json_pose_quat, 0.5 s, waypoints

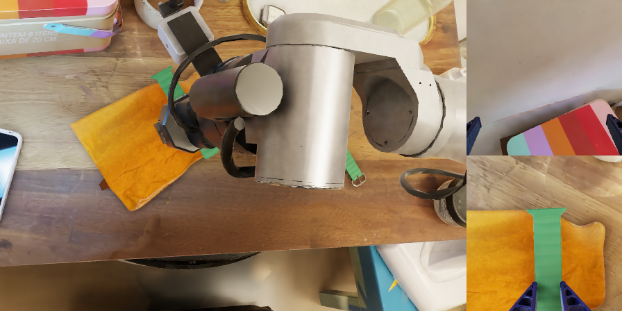R 303 76 56, 26 15 -95, 49 -87 0, 20. L 439 313 322, 79 -23 -57, -28 -96 0, 103. Camera 141 211 699, 16 -27 -95, -5 -96 27
{"right": {"position": [0.303, 0.076, 0.056], "rotation": [0.038, -0.957, -0.249, -0.146], "gripper": 0.020}, "left": {"position": [0.439, 0.313, 0.322], "rotation": [0.066, 0.879, -0.123, 0.457], "gripper": 0.103}}

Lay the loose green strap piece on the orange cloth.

{"right": {"position": [0.305, 0.076, 0.056], "rotation": [0.040, -0.956, -0.249, -0.148], "gripper": 0.008}}
